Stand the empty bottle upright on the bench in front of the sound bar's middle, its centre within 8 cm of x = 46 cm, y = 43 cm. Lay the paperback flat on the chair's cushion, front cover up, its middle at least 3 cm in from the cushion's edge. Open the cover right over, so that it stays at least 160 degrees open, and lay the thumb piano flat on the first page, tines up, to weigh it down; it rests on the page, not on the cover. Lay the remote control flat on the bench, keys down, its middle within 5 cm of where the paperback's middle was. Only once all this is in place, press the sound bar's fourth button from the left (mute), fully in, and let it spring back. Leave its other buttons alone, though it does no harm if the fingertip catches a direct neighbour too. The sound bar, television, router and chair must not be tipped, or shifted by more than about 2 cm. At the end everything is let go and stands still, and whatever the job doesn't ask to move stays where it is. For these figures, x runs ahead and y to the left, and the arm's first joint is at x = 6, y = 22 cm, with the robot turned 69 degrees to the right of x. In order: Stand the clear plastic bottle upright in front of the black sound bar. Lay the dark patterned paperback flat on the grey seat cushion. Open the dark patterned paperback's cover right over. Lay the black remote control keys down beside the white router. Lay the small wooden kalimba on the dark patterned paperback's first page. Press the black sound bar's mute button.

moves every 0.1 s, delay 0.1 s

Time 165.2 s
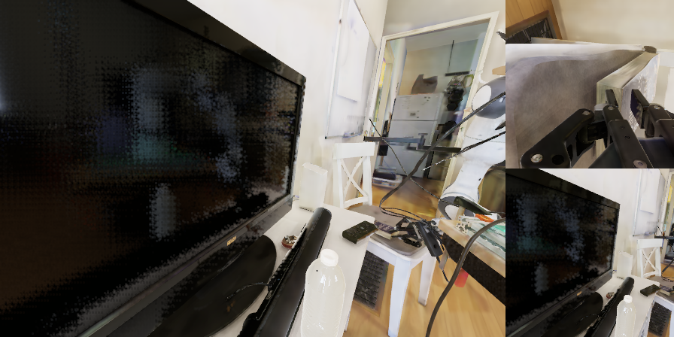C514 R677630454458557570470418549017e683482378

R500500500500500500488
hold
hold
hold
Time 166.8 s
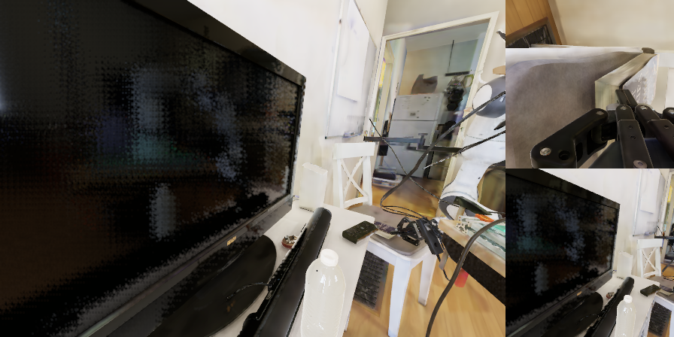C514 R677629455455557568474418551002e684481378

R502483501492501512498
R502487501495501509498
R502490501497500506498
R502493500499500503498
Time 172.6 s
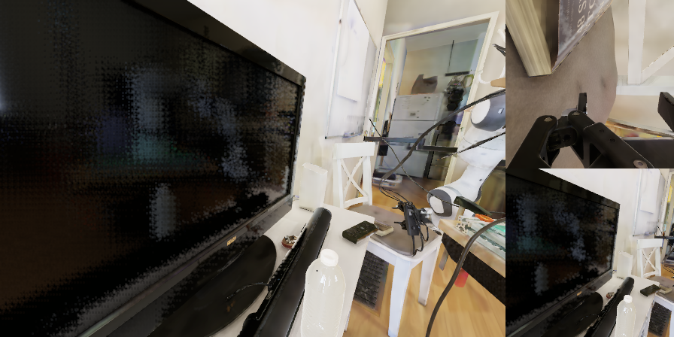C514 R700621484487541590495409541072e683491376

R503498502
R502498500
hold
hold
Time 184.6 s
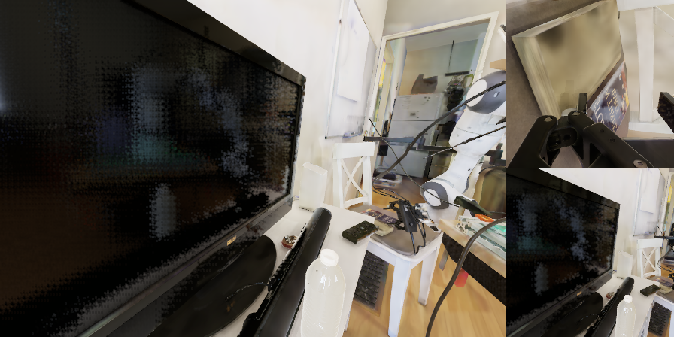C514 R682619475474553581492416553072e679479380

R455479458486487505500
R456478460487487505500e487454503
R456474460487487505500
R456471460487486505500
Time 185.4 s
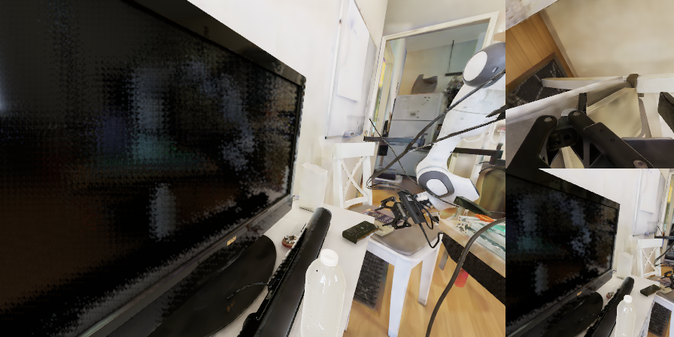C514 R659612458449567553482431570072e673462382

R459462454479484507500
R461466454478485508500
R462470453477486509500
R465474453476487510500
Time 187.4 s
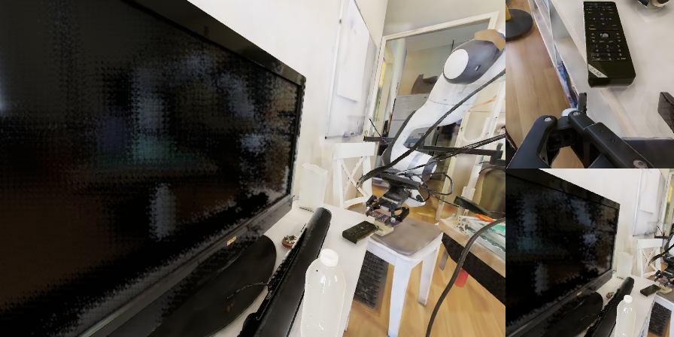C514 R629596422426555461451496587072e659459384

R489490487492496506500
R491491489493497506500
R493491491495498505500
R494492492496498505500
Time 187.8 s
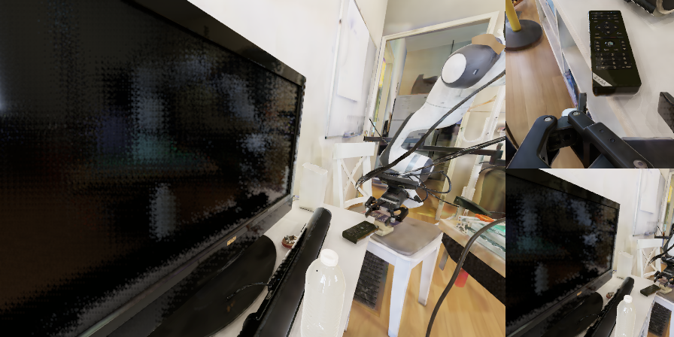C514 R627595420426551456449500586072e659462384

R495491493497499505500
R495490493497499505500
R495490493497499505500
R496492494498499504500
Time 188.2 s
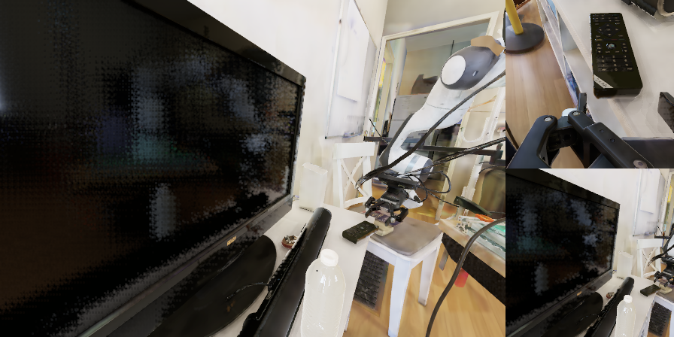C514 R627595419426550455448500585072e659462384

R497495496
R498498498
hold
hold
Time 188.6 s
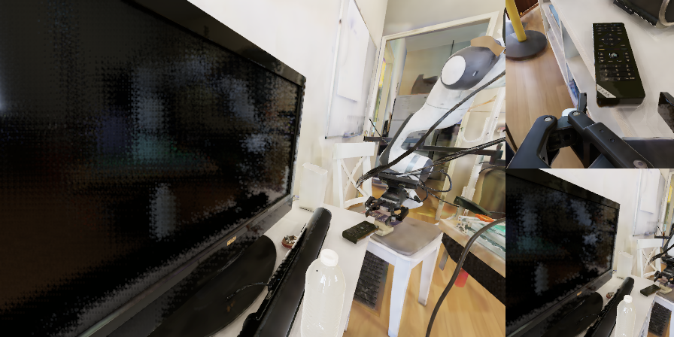C514 R626593418425547453447501585072e659462384

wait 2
R493504497
R487507493
R487507494
R484509493
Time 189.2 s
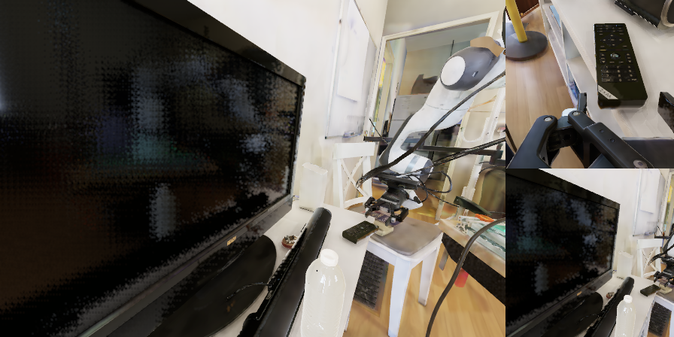C514 R625594417425546453447501585072e659463384

R483510493
R483510493
R487509495502502498500
R488508496502502498500
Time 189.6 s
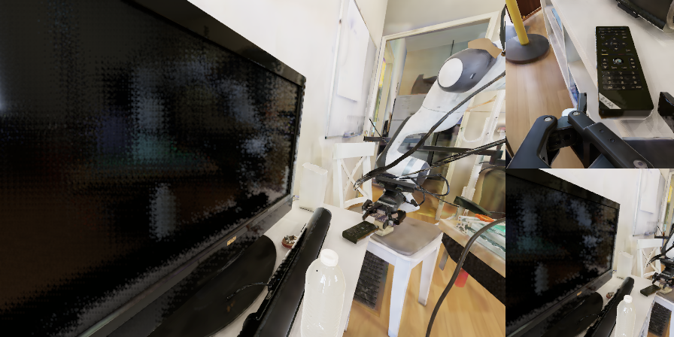C514 R621596415425545451446501584072e657464385

R489507497502502498500
R489507496502503499500
R489508496502503499500
R489508495502503499500
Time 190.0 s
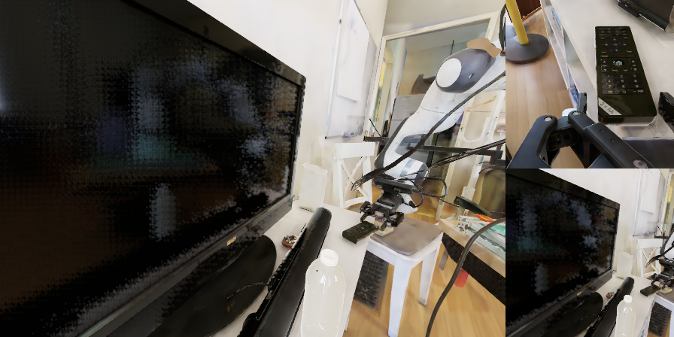C514 R619597414425545451446501584072e656465385

R490507496502502498500
R491506497502502498500
R493504499502502498500
R494504499502502498500
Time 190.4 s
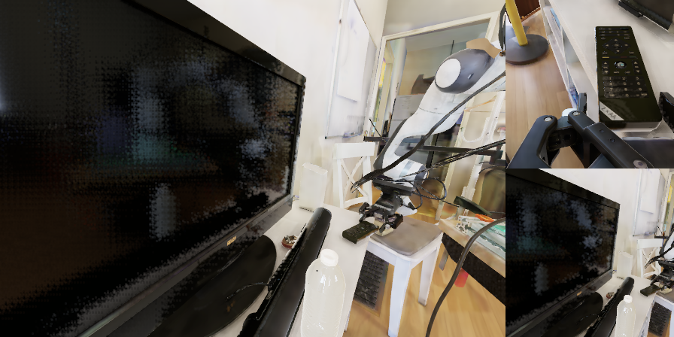C514 R618598413425545451446501584072e655465385

R496503500502502498500
R496503500502502498500
R496503500502502498500
R496502499
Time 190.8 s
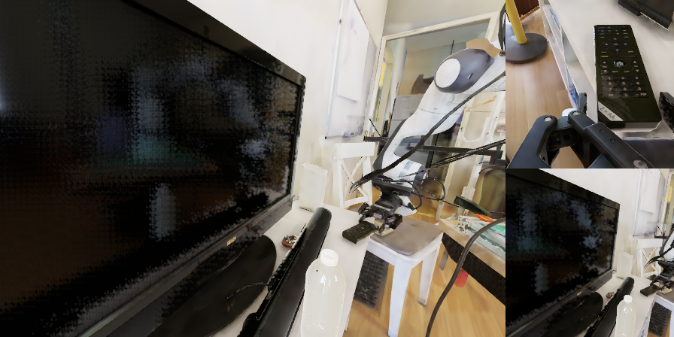C514 R617599413425546452446501584072e655465385

R497499499
R499497499
R500496500
R501496501
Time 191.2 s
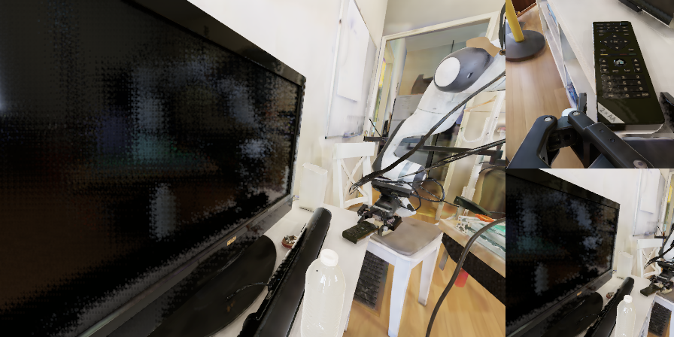C514 R616600413425547453447501585072e654464385

R501497501
hold
hold
hold
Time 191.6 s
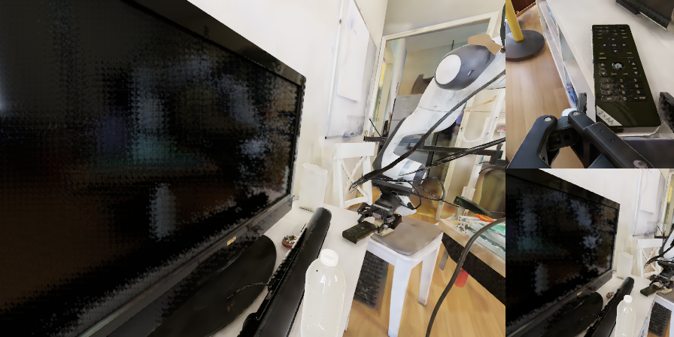C514 R616599413425547453447500585072e654463385

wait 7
R501501500500500500460
R500501500500500500460
R500501500500500500460
R500501500500500500460
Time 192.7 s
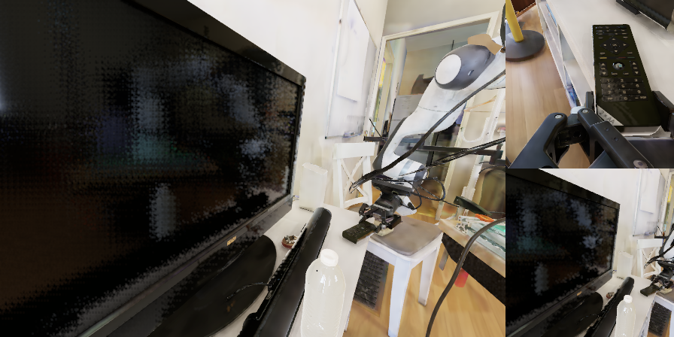C514 R616599413425547453447500585057e654463385

R500501500500500500460
R500501500500500500460
R500501500500500500460
hold
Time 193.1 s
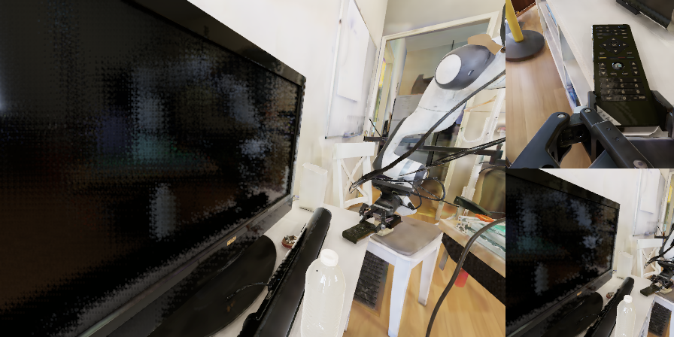C514 R616599413425547453447500585055e654463385

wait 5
R499485501507499503490
R499468503514497505490
R498462502520494507490
R496457499522492508490
R494457496523491508490
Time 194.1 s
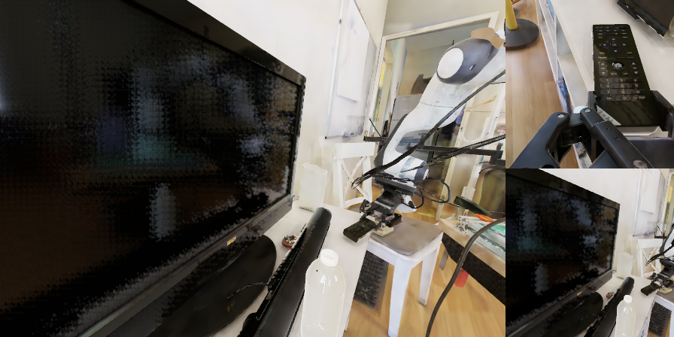C514 R617595414425550457444486582055e654458384

R492461493524491509490
R492464491524491509490
R493466490524490510490
R494467492524490509490
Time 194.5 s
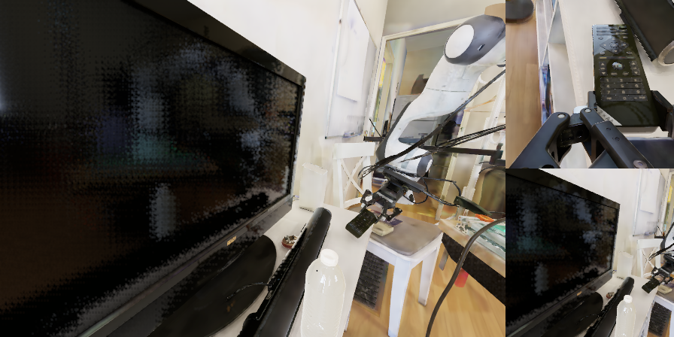C514 R615588414425554462438463569055e654448381

R494467494525490509490
R494468497525490509490
R494468498525490508490
R494469501525489508490
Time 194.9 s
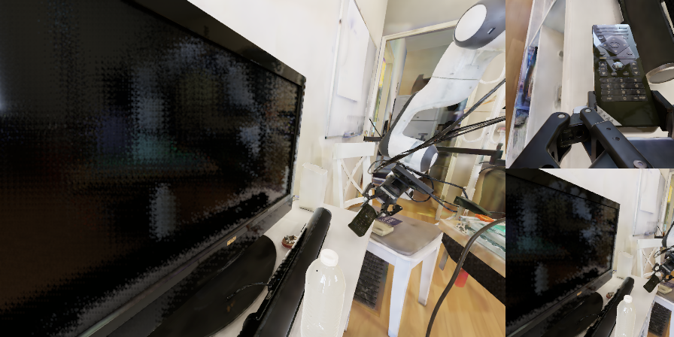C514 R614582414424556467435442550055e655440378

R494470502525489507490
R494472505526489507490
R495473507526489506490
R495474508526489506490
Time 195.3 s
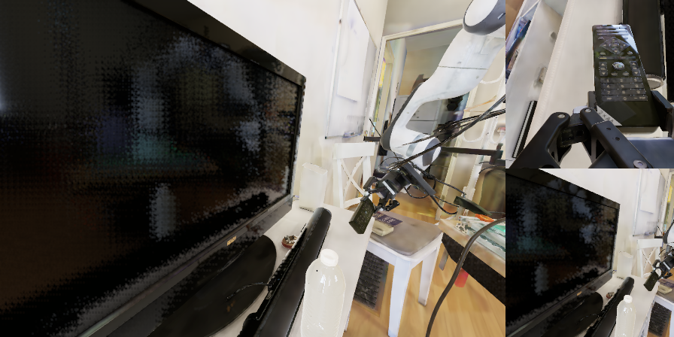C514 R613577416424559473435428525055e656434375

R496475510526489505490
R496476511526489505490
R496477513526489504490
R496478514526489504490
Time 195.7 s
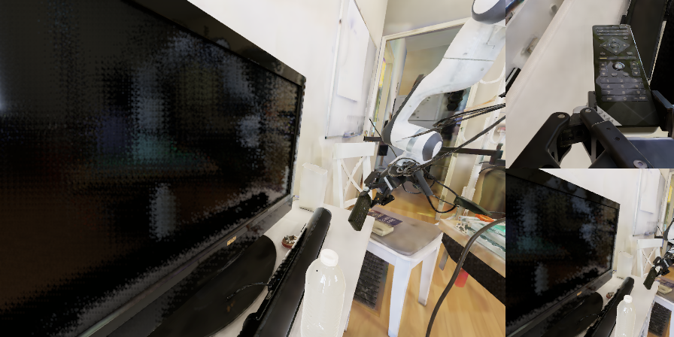C514 R613573420424562480438422498055e657430373

R496478516526488504490
R496479517526488504490
R496479518526488504490
R496479518526489504490
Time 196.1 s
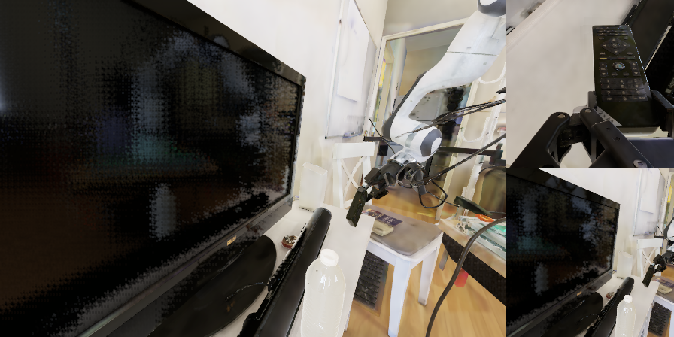C514 R612570425424563487442424470055e658428371

R496479518527489504490
R496480518527489503490
R495480518527488503490
R493481517526488503490
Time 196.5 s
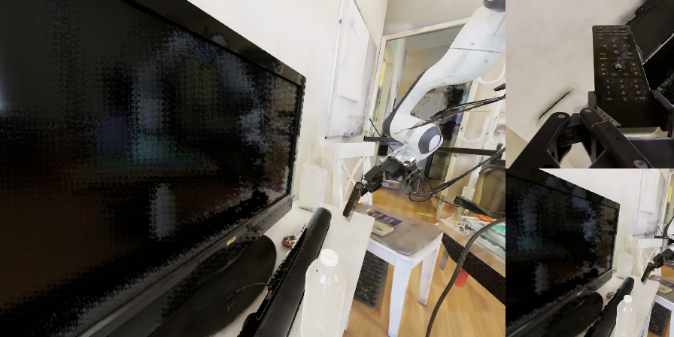C514 R612568432423563495449434445055e659426370

R491481517526488503490
R488482517526488503490
R486483517527487503490
R481485516527486503490
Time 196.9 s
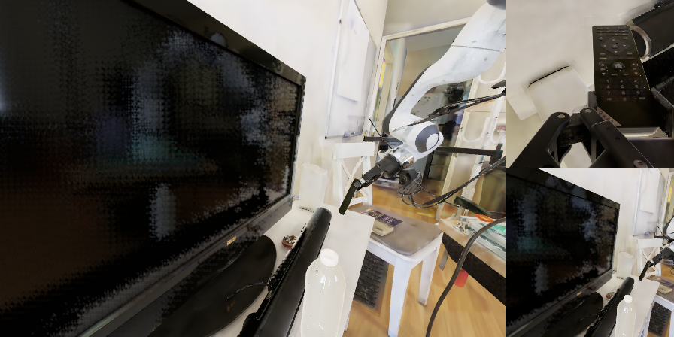C514 R610566436422562501459449424055e660426370

R477487515526486503490
R466492512525486503490
R458497509524485503490
R466499507517489502490
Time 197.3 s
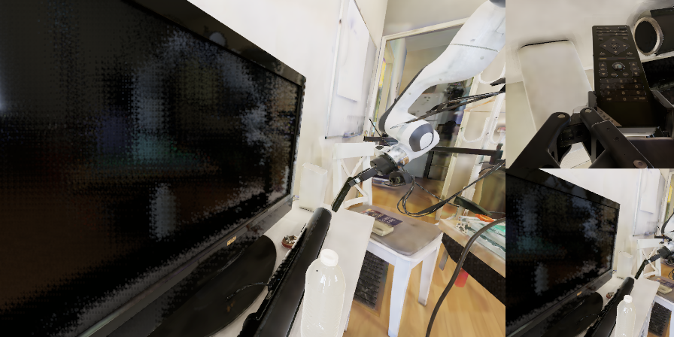C514 R603564438420560505472470409055e660426370

R463502505515490501490
R460504504514490501490
R464503504512491501490
R459504503513490501490
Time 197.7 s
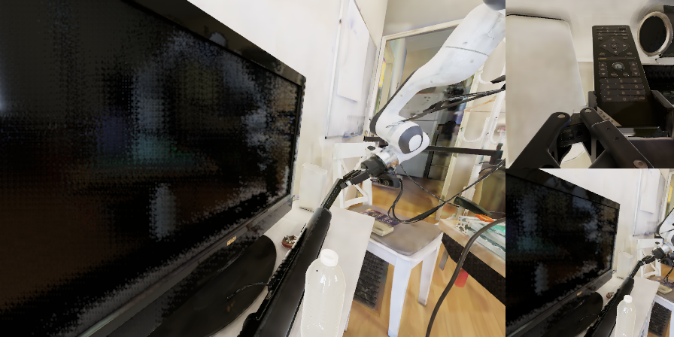C514 R593565438419558505482483403055e658428372

R456505504514489501490
R463503505513491501490
R472509506510493501490
R481514506509495501490
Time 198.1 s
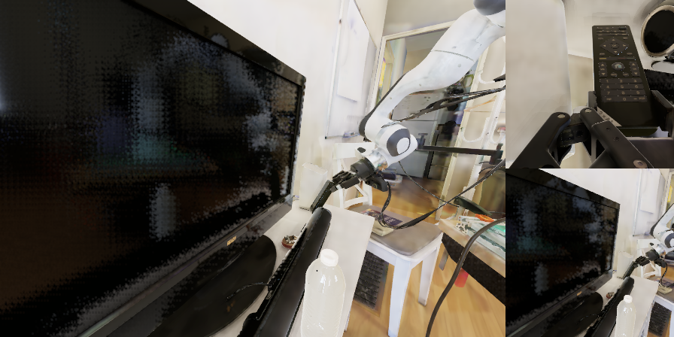C514 R584567436419558503491493401055e655431374

R495517507506497501490
R504517508504498501490
R514516509503499502490
R521514509503499502490
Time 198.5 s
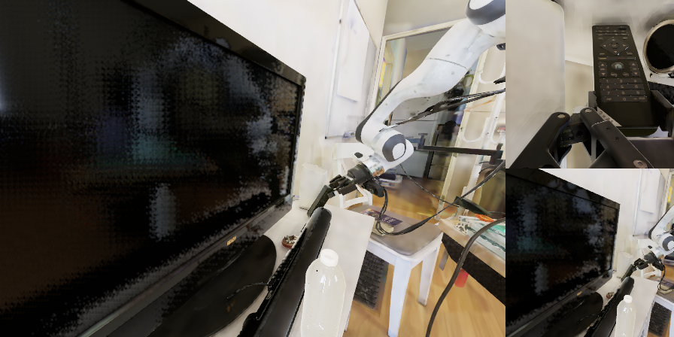C514 R581573435419558502495497400055e654435376

R526517507502499502490
R527520504
R524525503501498502490
R521529503501498502490
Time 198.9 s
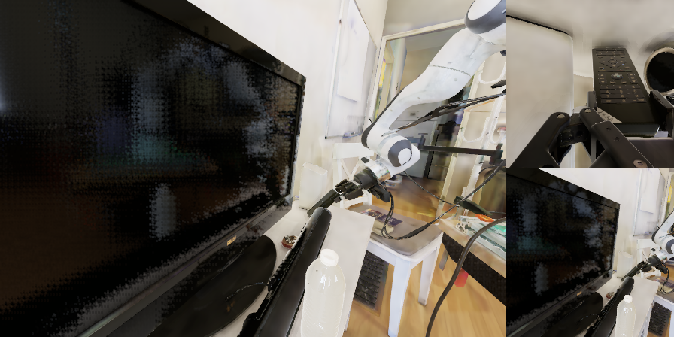C514 R590579436419559505493499400056e657439378

R512533504502497502490e515533511
R504534504502497502490e512535511
R498526505501497502490
R491522506501498500490
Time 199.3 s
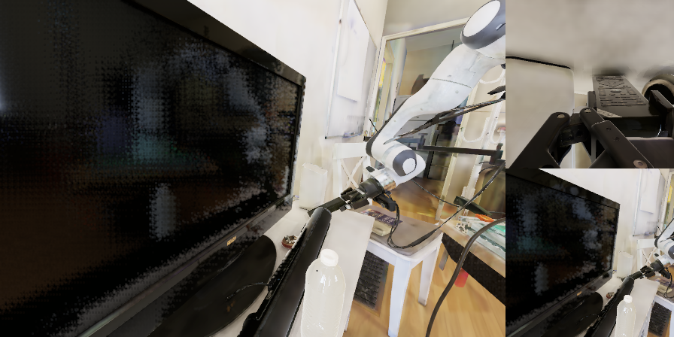C514 R595589436419559504494499400056e661446380

R487518507
R486515507502498498490e501519505
R488511506502497498490e503515504
R488509506502498498490
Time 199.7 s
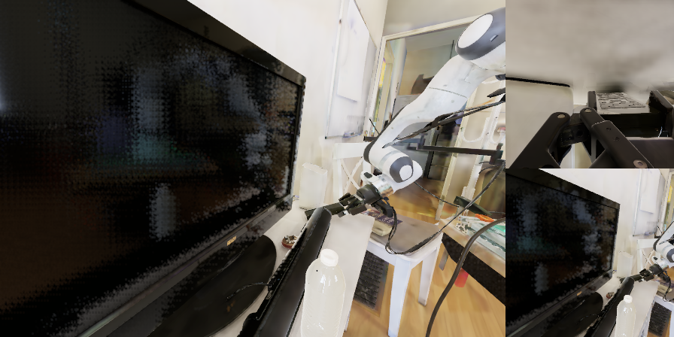C514 R594595436420559504494498400055e661452382

R489507506
R490507506
R490507506501499499490
R490507507
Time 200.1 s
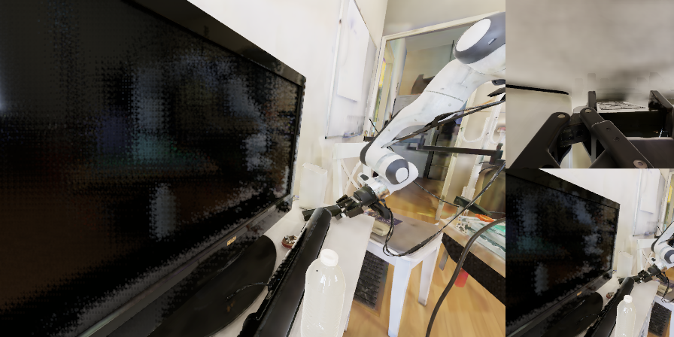C514 R592597436420561504494499400055e661454383

R490506507e505513502
R491504506e505511502
R492502506
R494500506
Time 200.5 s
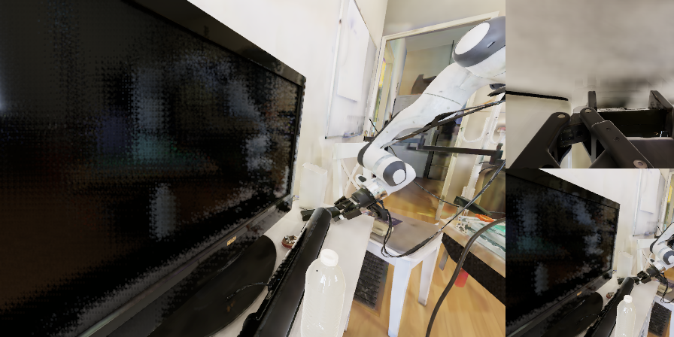C514 R591599436421561504495500400055e661456383

R496498506
R496497506
R496497506
R496497505
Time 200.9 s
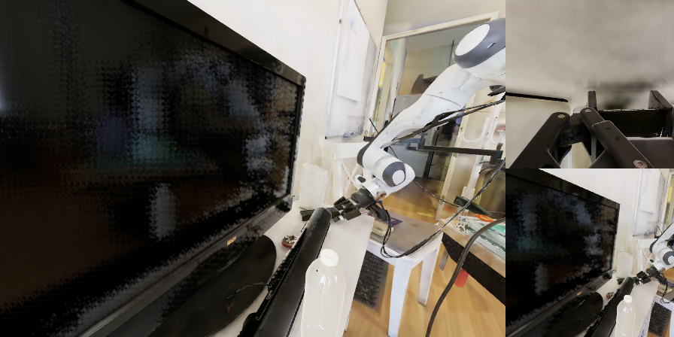C514 R590600436421561504495500400055e662457383

R497498504
R499499502
hold
hold
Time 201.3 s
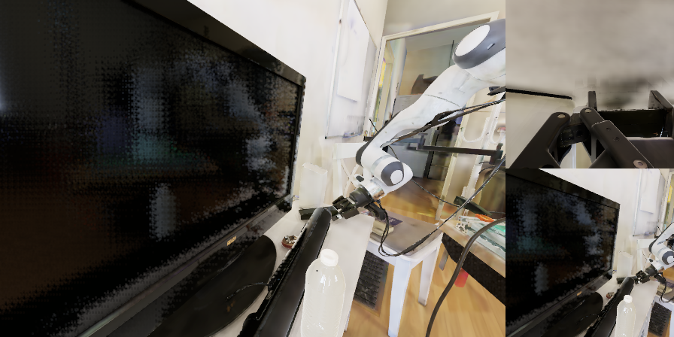C514 R589599437421561504495500400055e662458383

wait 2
R499499499
R499499499
R499499499500499500532
R500499499500499500533
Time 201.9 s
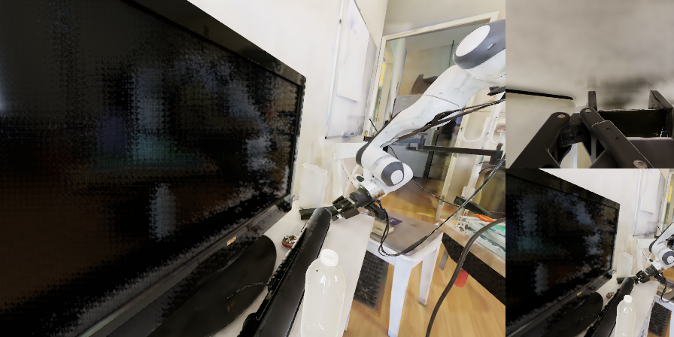C514 R589599438421561504495500400055e662458383

R500499499500500500533
R500499499500500500525
R501499499500500500517
R501499499500500500508
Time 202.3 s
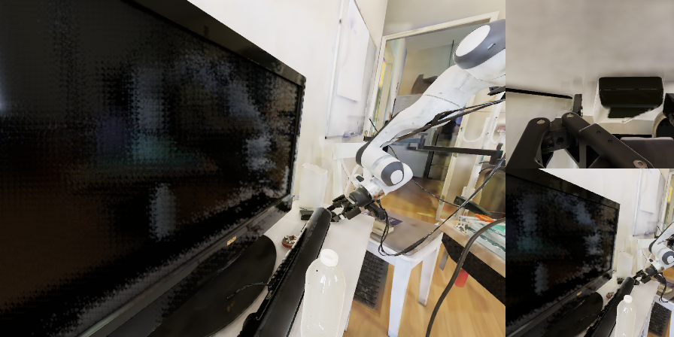C514 R589599437421561504496500400084e662458383

hold
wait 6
R510479497499500498500
R519458494499501497500
R518448486496503492500
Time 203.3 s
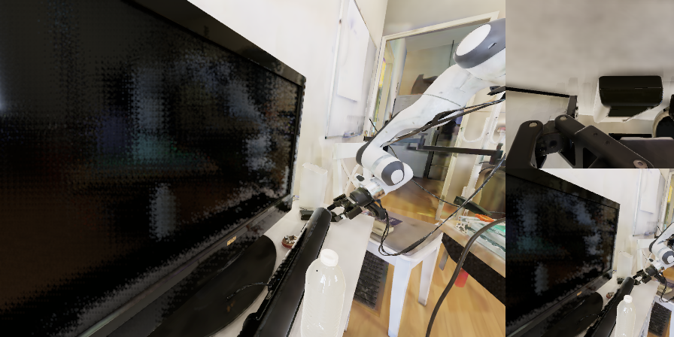C514 R590598438421561504495500400088e662456383

R513444477494505486500
R504451469492506482500
R498459464491506479500
R494465463491506477500
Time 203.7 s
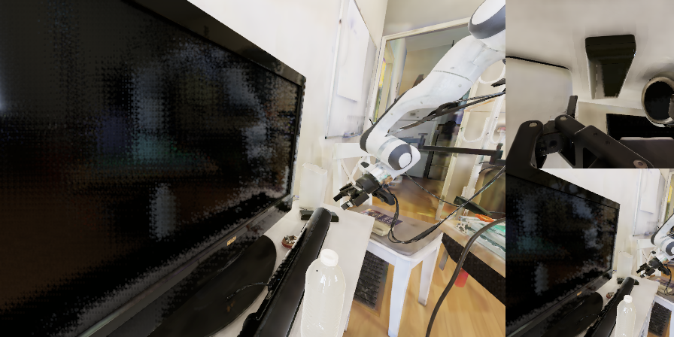C514 R593584434427569504490495401088e660440377

R494468465492507477500
R497469467492507477500
R500469468492507477500
R502469470493507477500
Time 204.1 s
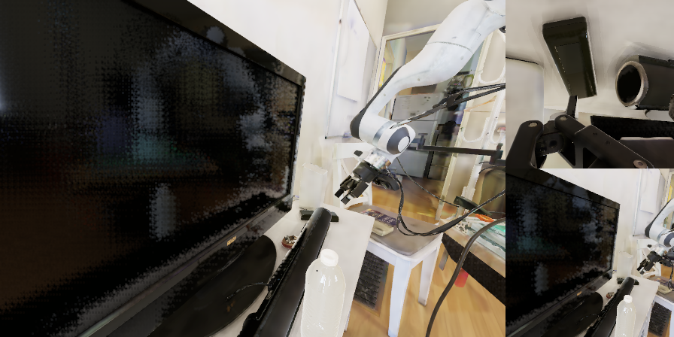C514 R589576424443582500482487402088e648425370

R501468472494508477500
R498467471494508477500
R495467471494508478500
R487468470496509478500
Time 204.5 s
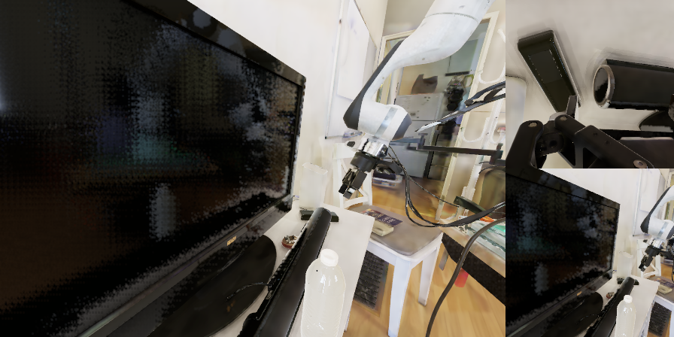C514 R588568415461592494472483405088e635415358

R480470468496510480500
R482476473497508485500
R476483476500507488500
R472489480501506490500
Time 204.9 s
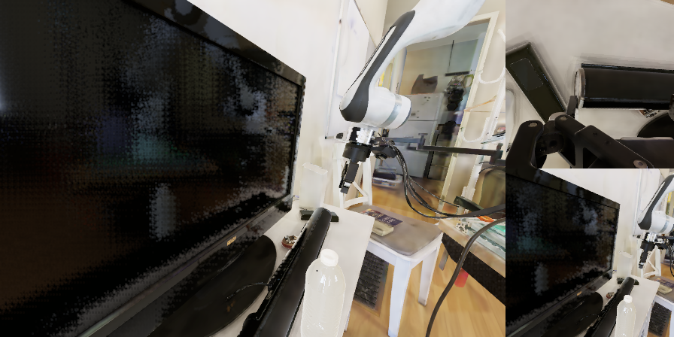C514 R582561407479598493461485409088e626408347

R470493482502506491500
R463498484504505493500
R458501487506505495500
R460503492507504497500
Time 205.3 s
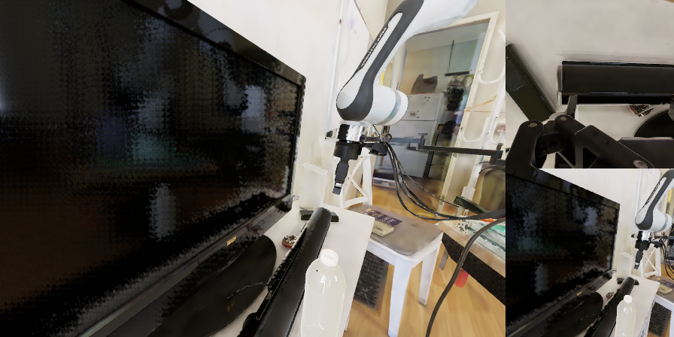C514 R574559400488599494455489412088e621407341

R458508495508503498500
R456513497508503499500
R456516499508503499500
R454521499508503500500
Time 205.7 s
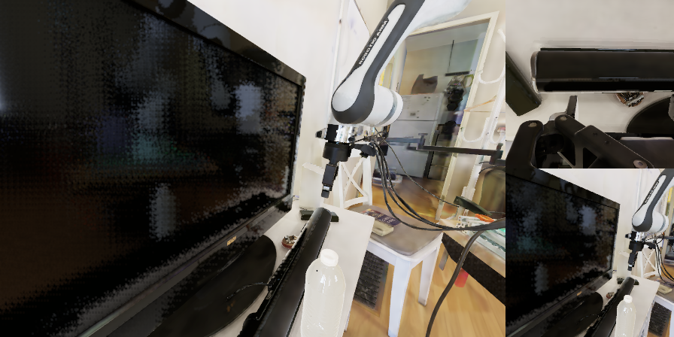C514 R564560395489599498451493413088e616407338

R452525499508502501500
R453526499507502502500
R463522502506501502500
R467521503505501502500
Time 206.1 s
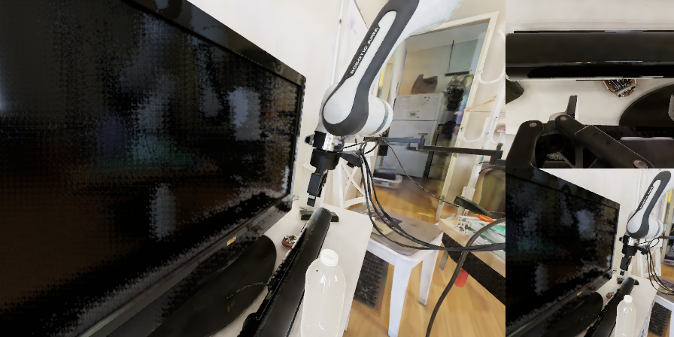C514 R552565391489599503449497414088e607412337

R470519504505501502500
R470517503504501503500
R471516502504501503500
R473514501503501503500
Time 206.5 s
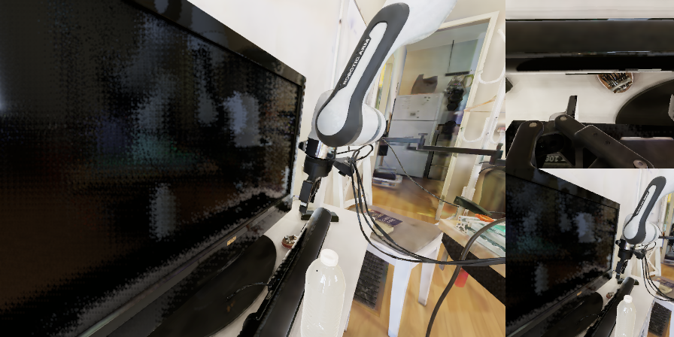C514 R547570390489599506448499415088e602416337

R475513501503501503500
R477511501503501503500
R478511501503501503500
R478510501503501503500
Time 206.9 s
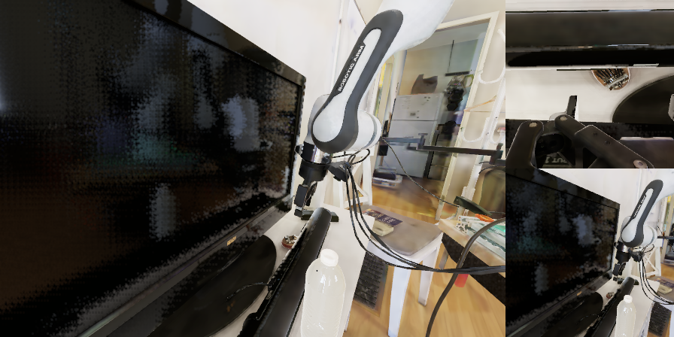C514 R543572389488599507447499415088e600419337

R478510500503501503500
R480509501503501503500
R482507502502501503500
R484506502502500502500
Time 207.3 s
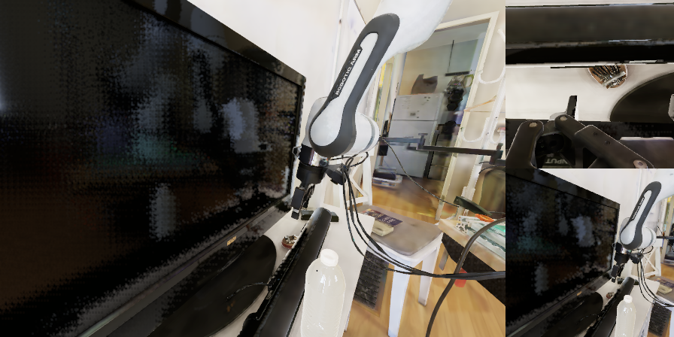C514 R541574389487599508447500415088e598420337

R486504503502500502500
R486504503
R487504502
R488504502
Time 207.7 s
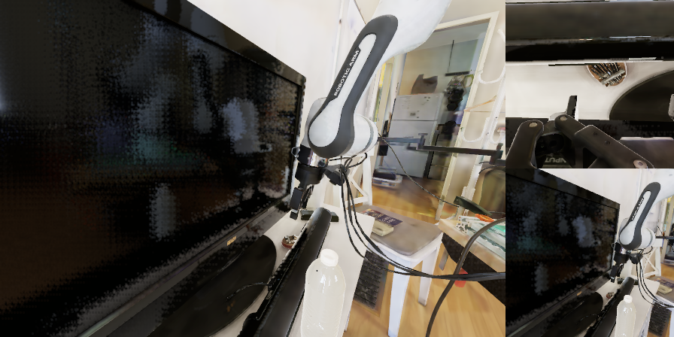C514 R540574389487599508447500415088e598421337

R492504501
R496503501
hold
hold
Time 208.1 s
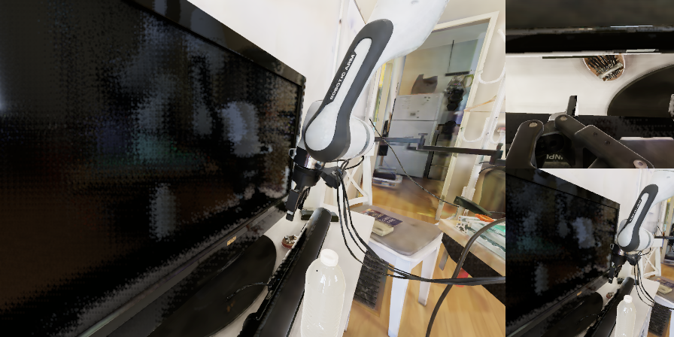C514 R537575389486599509447500415088e596423337

R501498500
R501498500
R501498500
R501498500
R501498500
R501498500
R501498500
R501498500
R502512502499500499500
R502526504
R502539505498500497500
R500548506498500497500
